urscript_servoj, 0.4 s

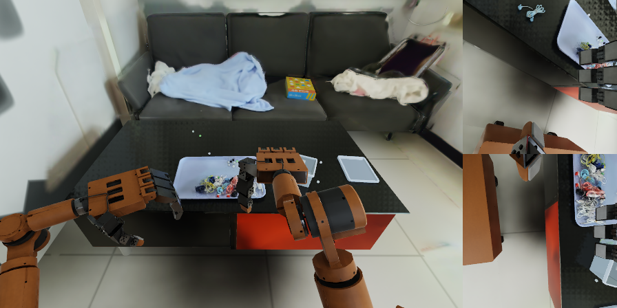R joints 127 -113 -111 -96 -38 73 19, 521 -84 161, -37 17 -91, -46 82 34, 114, tips -129 -30 147, -227 -163 111, -204 -195 108, -176 -221 95. L joints -95 -83 -116 97 -94 -90 -98, 474 248 95, -6 8 -99, 95 -31 -9, 95, tips -133 47 138, -187 154 123, -163 184 122, -134 207 110. Torso joints 214. Base. Camera 86 0 668, 79 -1 -61, -1 -100 0
servoj([2.2120, -1.9682, -1.9454, -1.6801, -0.6683, 1.2669, 0.3258]) # right
rq_move(0) # right
set_thumb([-0.129, -0.030, 0.147]) # right
set_index([-0.227, -0.163, 0.111]) # right
set_middle([-0.204, -0.195, 0.108]) # right
set_ring([-0.176, -0.221, 0.095]) # right
servoj([-1.6659, -1.4491, -2.0165, 1.6947, -1.6393, -1.5623, -1.7145]) # left
rq_move(55) # left
set_thumb([-0.133, 0.047, 0.138]) # left
set_index([-0.187, 0.154, 0.123]) # left
set_middle([-0.163, 0.184, 0.122]) # left
set_ring([-0.134, 0.207, 0.110]) # left
set_torso([0.214])
set_base([0.000, 0.000, 0.0000])

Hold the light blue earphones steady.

set_index([-0.226, -0.162, 0.111]) # right
set_middle([-0.203, -0.195, 0.109]) # right
set_ring([-0.175, -0.220, 0.096]) # right
rq_move(56) # left
set_ring([-0.133, 0.207, 0.110]) # left
set_base([0.017, 0.009, 0.0000])
